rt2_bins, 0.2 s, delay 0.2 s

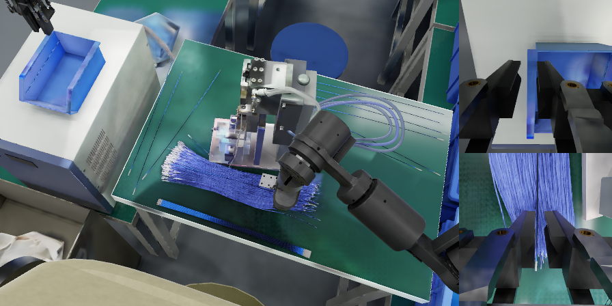R 405 -58 47, 24 0 -97, 97 0 24, 9. L 561 580 199, 0 0 -100, 1 -100 0, 16. Camera 69 -40 938, 40 13 -91, 32 -95 0

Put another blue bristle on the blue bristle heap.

0 128 127 137 128 128 128 90 128 128 128 128 128 128 196
